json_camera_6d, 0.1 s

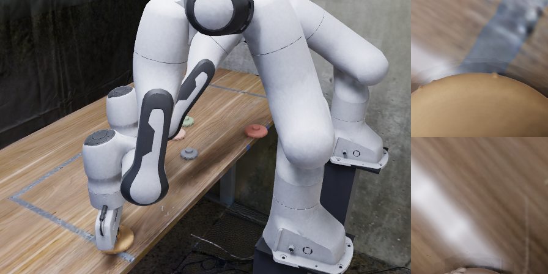R -228 128 1249, 1 89 45, -28 -43 86, 21. L -231 246 1043, 1 87 49, -2 -49 87, 21. Camera 757, 0 -87 -50
{"right": {"position": [-0.228, 0.128, 1.249], "rotation": [-0.960, 0.137, -0.245, -0.280, -0.426, 0.860], "gripper": 0.021}, "left": {"position": [-0.231, 0.246, 1.043], "rotation": [-1.000, 0.016, -0.018, -0.024, -0.490, 0.872], "gripper": 0.021}}

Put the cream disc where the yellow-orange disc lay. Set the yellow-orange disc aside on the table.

{"right": {"position": [-0.233, 0.125, 1.256], "rotation": [-0.963, 0.140, -0.233, -0.271, -0.481, 0.834], "gripper": 0.061}, "left": {"position": [-0.229, 0.248, 1.046], "rotation": [-1.000, 0.016, -0.015, -0.021, -0.495, 0.869], "gripper": 0.017}}
